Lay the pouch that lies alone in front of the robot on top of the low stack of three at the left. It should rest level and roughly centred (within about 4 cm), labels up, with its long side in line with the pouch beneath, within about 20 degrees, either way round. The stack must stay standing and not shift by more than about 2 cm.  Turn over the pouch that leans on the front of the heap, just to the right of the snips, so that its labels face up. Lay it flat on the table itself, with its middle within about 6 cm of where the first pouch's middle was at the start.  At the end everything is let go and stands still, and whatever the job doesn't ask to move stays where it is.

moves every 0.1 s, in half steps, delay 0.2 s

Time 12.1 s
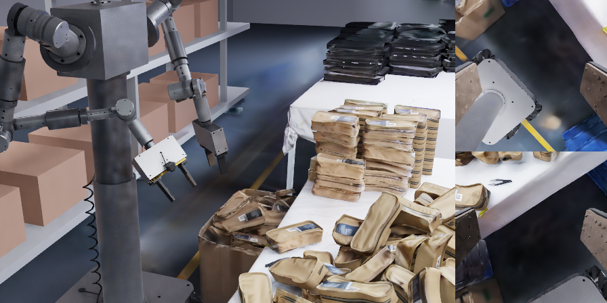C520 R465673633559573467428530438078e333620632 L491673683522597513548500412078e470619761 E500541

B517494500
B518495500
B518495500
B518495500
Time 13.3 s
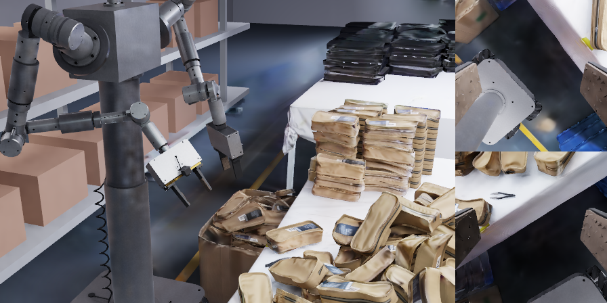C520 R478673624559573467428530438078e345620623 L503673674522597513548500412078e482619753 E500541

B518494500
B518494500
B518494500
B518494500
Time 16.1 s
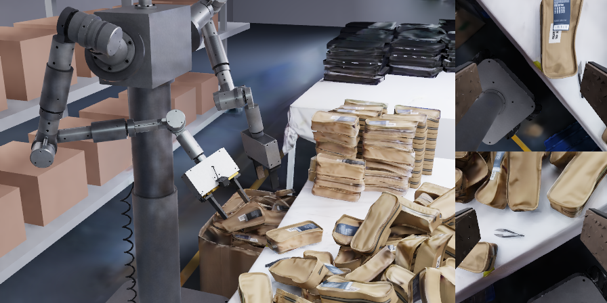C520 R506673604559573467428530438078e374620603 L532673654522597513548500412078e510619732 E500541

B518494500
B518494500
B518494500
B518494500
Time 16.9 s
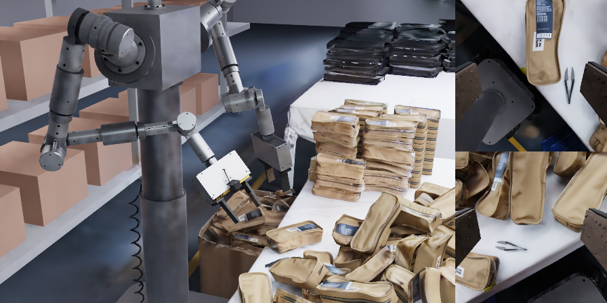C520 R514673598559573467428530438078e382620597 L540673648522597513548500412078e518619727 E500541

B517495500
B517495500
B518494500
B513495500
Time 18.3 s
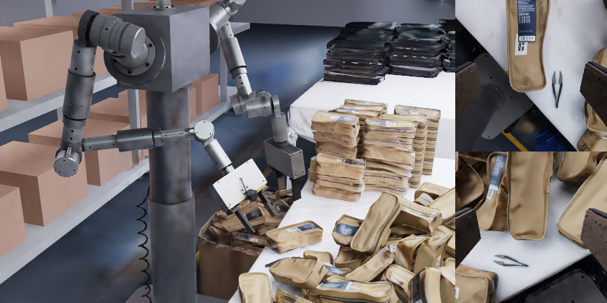C520 R526680590554579471425528440078e396624591 L548681644514599507549499413078e526621727 E500541

R531524491507500508500 L513544512495498510500
R528526490506500506500 L508544510496498508500
R530540488507500508500 L509554507496500508500
R531536487506500506500e547516471 L506554511497500510500
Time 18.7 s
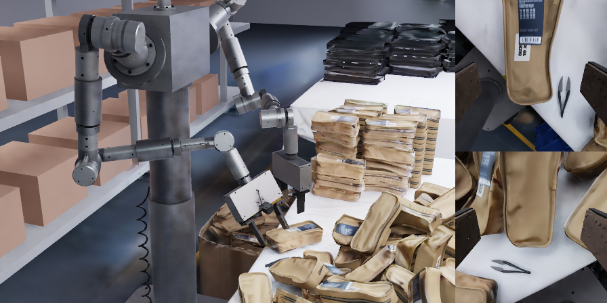C520 R533688589547585477423527442078e409629588 L550693646506600502550499413078e528623733 E500541

R525528491504500505500e538514470 L506542506496498508500
R516518492 L504526505
R511516496 L501522502e510496505
R509518497 L500522500e512496504
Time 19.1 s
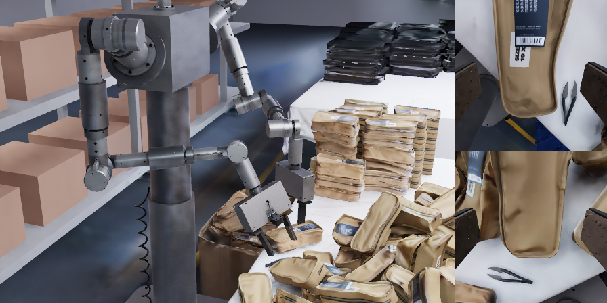C520 R538694586543588479422525443078e415631584 L551702648501600500551500414078e528624735 E500541

R509516497 L501522502
R508512497 L502514499
R506508498e509504484 L500512500
R505508496e509504484 L500510500
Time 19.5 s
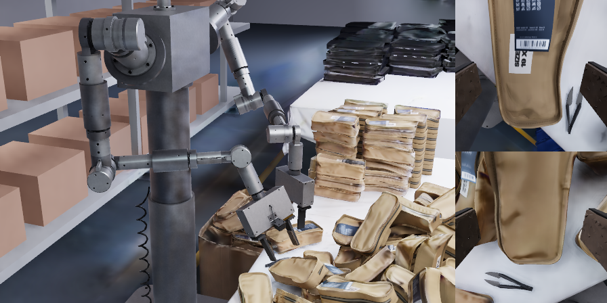C520 R539698586543588479422525443078e417631583 L551706648500600500550500414078e529623736 E500541

R505508496 L500510500
R504508499 L500510500
R504508499 L500510500e510496503
R504506499 L500508500e512496504
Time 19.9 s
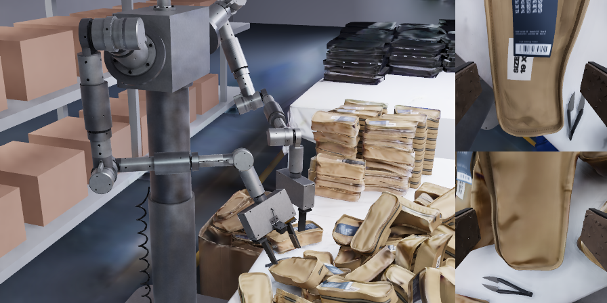C520 R540699585543588479422525443078e419632581 L552709648501600500551500414078e529623735 E500541

hold
hold
hold
hold
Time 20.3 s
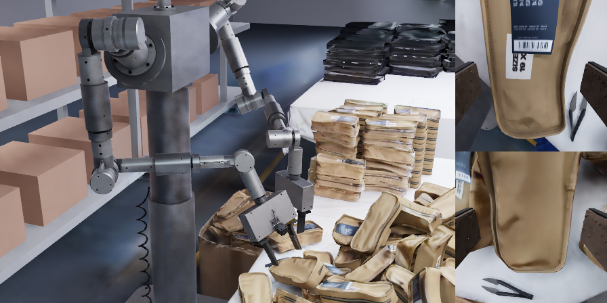C520 R541700585543588479422525442078e419632581 L551710648500600500550500413078e530623735 E500541

R504502499499500504500
R506504500500500506500
R508504499499500504500 L503500501
R508506499498502505500
R508506499498502507500 L500502500
R507502502
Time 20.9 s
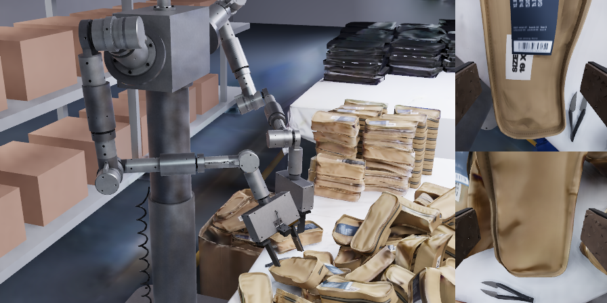C520 R542701584540589479421522443078e423632581 L551710648500600500550500414078e530623735 E500541

R506504500
R506508500 L503502501e512496504
R506508500e510502486 Le512496504
R506508498e509502484 L504502501
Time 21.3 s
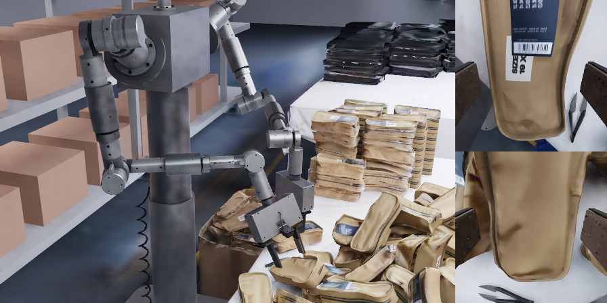C520 R543702584537590478420519443078e426632582 L551710648500600500550500414078e530623735 E500541

R505508496 L501502502500502500500
R504508499 L501502502
R504506501
R499506498 L500504500
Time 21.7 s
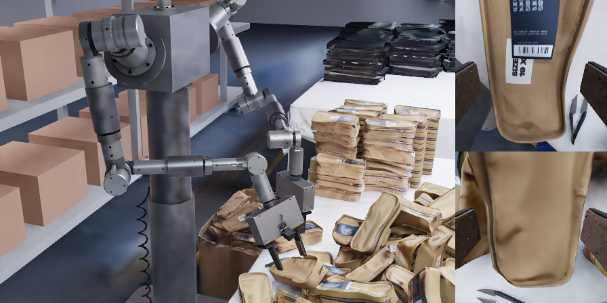C520 R544704584537590478420519443078e427633580 L552710648500600500550500413078e531622736 E500541

R496504495 L502504499
R495504493 L503504501
R494504494 L503504501
R492506494501498497500 L503504501
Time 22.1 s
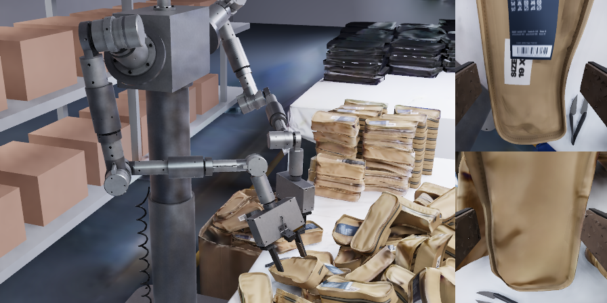C520 R544705583537590478420519443078e427633580 L552711648500600500550500413078e531622736 E500541

R494506494 L501504502
R495506493502498495500 L500504500
R496508495505496490500 L502506499
R496508495505496490500 L501506502
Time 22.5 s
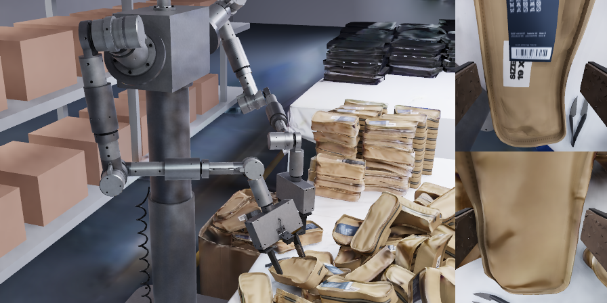C520 R543706582540589480421522443078e424633578 L552712648500600500550500413078e531622736 E500541

R496508495507494489500 L500504500
R498510494508492487500 L500506500e511496500
R498508494504496492500 L500504500e511496502
R499508496504496492500 L502504499
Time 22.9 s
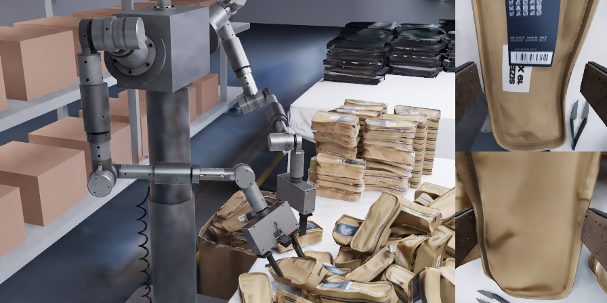C520 R544707582549586487427533440078e418632574 L552713648500600500550500413078e532622735 E500541

R504506499507494489500 L502506499
R501510497507496489500 L501506502
R503510497504496492500 L500506500
R506508498 L500506500
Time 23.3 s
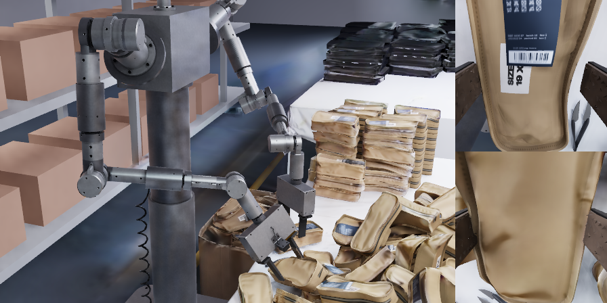C520 R544709581556583492431540440078e414632570 L552714648500600500550500413078e532622735 E500541

R506508500 L500506500
R504508501 L500506500
R504504501499500503500 L501506502
R502502499499500503460 L501502502500502500460
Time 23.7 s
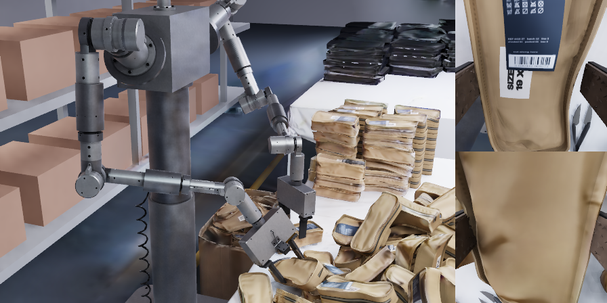C520 R545710582557582493432542440078e414632569 L553715648500600500550500413078e532622735 E500541

R500502500498500501460 L500500500500502500460
R500500500500500500460 L500500500500502500460
R499500498500500500460 L500500500500502500460
R499502498500500500460 L500500500500500500460
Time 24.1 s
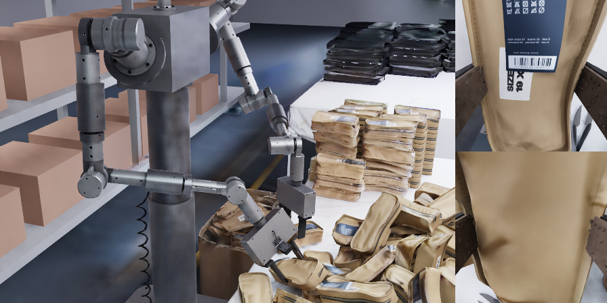C520 R546710582557582492432541439073e415632569 L553715648501600500550500413069e532622735 E500541

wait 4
R496492501502498499490 L500486500
R492484503506496498490 L501470502
R488476502509496495490 L505458509500502500490
R486470503511494494490 L510452516500504500490
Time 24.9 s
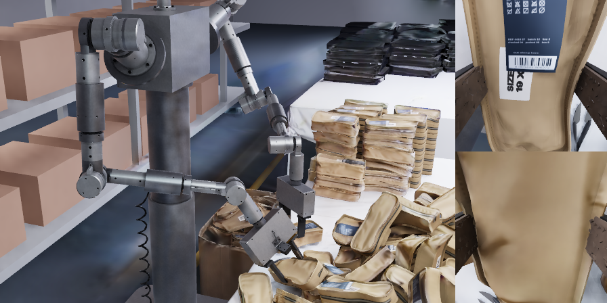C520 R544710581556582495432542440073e413631567 L552712648500600500549500413069e533621736 E500541

R485470501511494494490 L516458528500508500490
R485468501511494494490 L522462539500512500490
R486468507513494493490 L526468544500512500490
R489468510514492493490 L526470544500512500490
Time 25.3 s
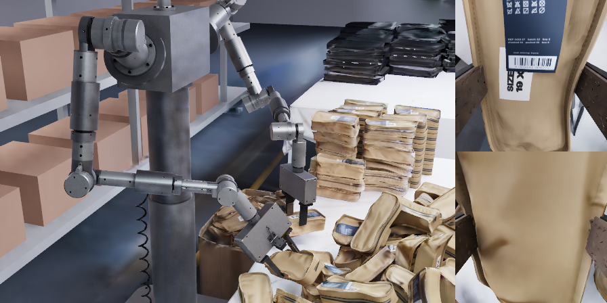C520 R542703582560580504437550440073e407630561 L556703653501600500543499410069e536621742 E500541

R490470518518490490490 L527470546500512500490
R492468524519488489490 L527470546500512500490
R493470534523488488490 L527470546500512500490e507500538
R496468537525486487490e493480437 L527470546500512500490e506500536
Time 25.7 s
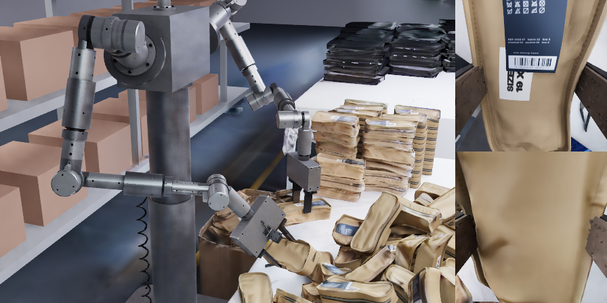C520 R539697587564574518445561443073e403627551 L561696662500600499534499406069e540621751 E500541

R495468540525484487490 L524470545500512500490
R496468537527486486490 L524470545502512499490
R496468537529486486490 L527470546502512499490
R495470535527484486490 L527470546500514500490
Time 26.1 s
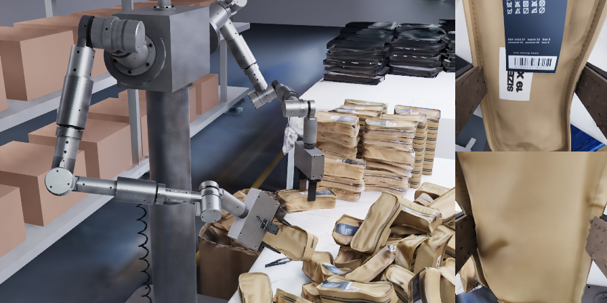C520 R538689596569561539459577451073e404621535 L566690671500600500524500403069e542620759 E500541

R497470535523486488490 L527470546500512500490
R502482516516492492490 L516484526
R502482516520492491490e463526557 L515484524500506500490
R498470537530488488490e438550613 L519474538500512500490
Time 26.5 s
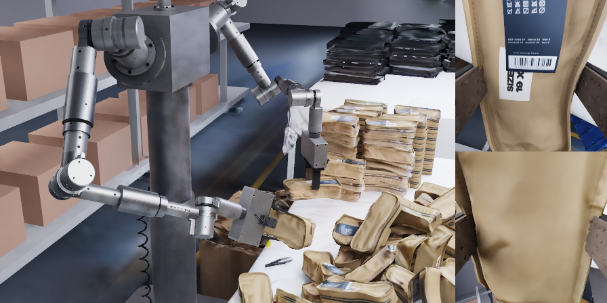C520 R537684603569548554471587460073e411616520 L571685679500600500517500401069e545618766 E500541

R498464539535488486490 L526470544500514500490
R494464544533486486490 L526470544500512500490
R497464541531486487490 L526470544500512500490e503492533
R497466541531484485490 L526470546500514500490e501492534
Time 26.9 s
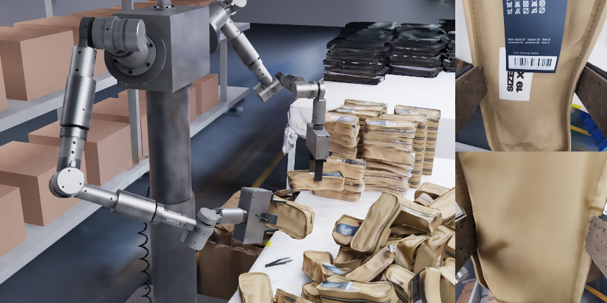C520 R537678611565527571484596478073e407623535 L575679687500600499507499400069e547615773 E500541

R498462543532484483490 L526470546500512500490
R498462543531484485490 L526470546502512499490
R498464543531484485490 L524470545502512499490
R498464543530484483490 L526468544500512500490
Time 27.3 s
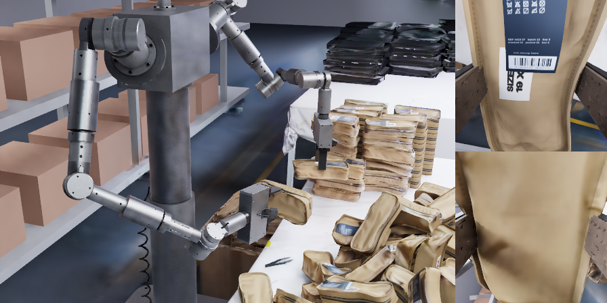C520 R536671619559505581496600496073e411627544 L580673696500600500497500400069e548613780 E500541

R497464541529484486490 L526470544500512500490
R497462541529484486490 L526470544499512498490
R497464541526484485490 L524470545500512500490
R498464543526484485490e565512560 L525470547500512500490
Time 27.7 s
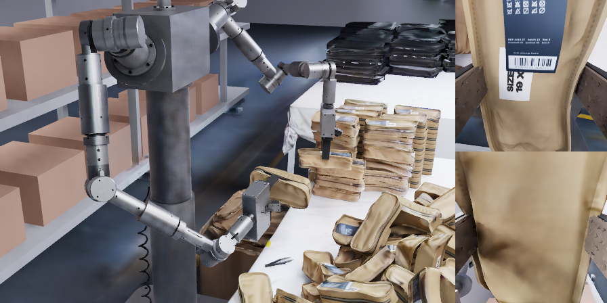C520 R535664627548481586507598518073e422631552 L585667705500600500487500401069e551608787 E500541

R498462543529484486490e568508569 L526468546500512500490
R497462546527486486490 L526468544500512500490
R496464544525486485490 L526470544500512500490
R498478526514492493490 L528478552500514500490
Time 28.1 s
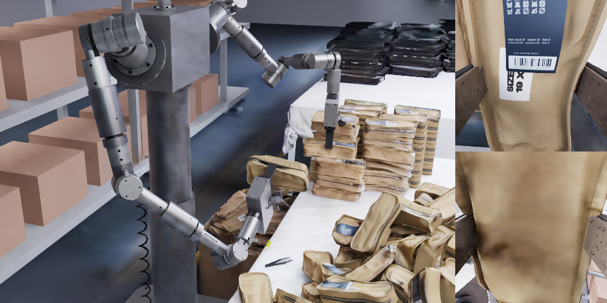C520 R533657636535459585513591538073e435633562 L590660714500600500477499403069e552604794 E500541

R501490510 L534486560502514499490e490484537
Re503498516 L528492550502510499490e488490527
Re503498516 L523516543500506500490
L527536548500506500490
